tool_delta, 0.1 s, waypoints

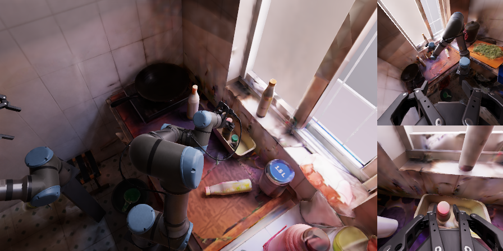R 211 1121 794, 54 71 46, 66 -1 -75, 45. L -528 657 458, 71 68 17, -1 25 -97, 88. Camera 1291, 0 82 57, 100 0 0

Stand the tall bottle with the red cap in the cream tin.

R500500495500500501501 L500500500500500500500
